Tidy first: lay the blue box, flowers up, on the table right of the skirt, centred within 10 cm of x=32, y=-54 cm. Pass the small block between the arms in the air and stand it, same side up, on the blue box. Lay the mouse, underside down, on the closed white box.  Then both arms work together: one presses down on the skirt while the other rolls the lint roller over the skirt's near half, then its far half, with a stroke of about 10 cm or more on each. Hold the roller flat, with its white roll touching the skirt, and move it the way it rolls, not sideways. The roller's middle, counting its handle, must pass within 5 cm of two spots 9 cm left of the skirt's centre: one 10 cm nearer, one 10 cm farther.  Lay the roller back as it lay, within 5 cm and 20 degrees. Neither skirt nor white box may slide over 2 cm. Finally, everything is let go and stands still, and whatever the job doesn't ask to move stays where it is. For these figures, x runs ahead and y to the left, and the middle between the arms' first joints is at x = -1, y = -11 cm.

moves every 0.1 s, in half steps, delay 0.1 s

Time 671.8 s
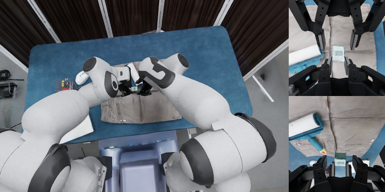C571 R493738342442582495508500400052e548613255 L485738340542590503508500400025e431613248

R506502497
R504500497
R504498499
hold
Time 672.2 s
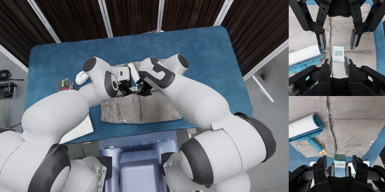C571 R493739341443582496508500400052e548613255 L485738340542590503508500400025e431613248

hold
R498496498
R498496498
R498496498500500500460
R500496498500500500460
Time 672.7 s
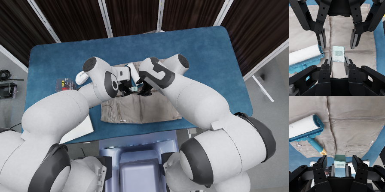C571 R493739341443582496508500400051e548613255 L485738340542590503508500400025e431613248

R500496498500500500460
R500496498500500500460
R500498498498500500469
R500498500498500500476
